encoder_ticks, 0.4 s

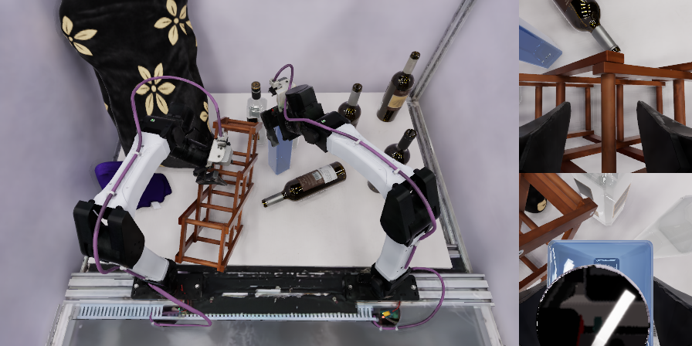R joints 33 104 92 -27 2 2, 416 -26 218, 66 42 -63, 53 -85 -1, 84. L joints -13 88 80 -71 53 88, 267 125 224, -7 -80 -59, -97 20 -16, 59. Camera -160 12 968, 49 3 -87, 1 -100 -3
2429,3228,3092,1742,2070,2069,84,1899,3051,2964,1239,2651,3048,59

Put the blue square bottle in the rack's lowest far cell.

2428,3233,3091,1767,2077,2068,44,1892,3034,2945,1249,2644,3030,19
